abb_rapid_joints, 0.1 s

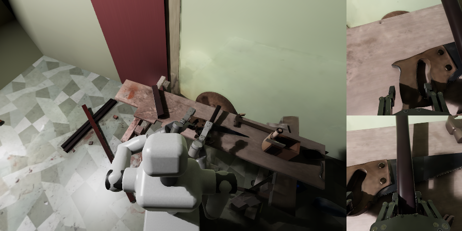R joints -17 0 -19 -129 30 45 -65, 397 -227 27, 72 -37 -58, -46 -89 0, 31. L joints -46 10 65 -98 -86 48 60, 464 -114 34, 60 -38 -70, -55 -84 -1, 55. Camera -162 -29 1145, 52 3 -85, 4 -100 -1
T_ROB_R: MoveAbsJ [-17.2,-0.3,-19.2,-128.7,29.9,44.7,-64.9], vmax, fine, tool0;
T_ROB_R: g_MoveTo 31.3;
T_ROB_L: MoveAbsJ [-45.6,10.0,64.7,-98.1,-85.9,47.8,59.7], vmax, fine, tool0;
T_ROB_L: g_MoveTo 54.8;

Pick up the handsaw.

T_ROB_R: MoveAbsJ [-17.0,-0.1,-18.7,-129.1,30.2,45.2,-64.9], vmax, fine, tool0;
T_ROB_R: g_MoveTo 0.0;
T_ROB_L: MoveAbsJ [-46.5,8.6,66.2,-93.2,-82.9,45.9,55.4], vmax, fine, tool0;
T_ROB_L: g_MoveTo 54.2;
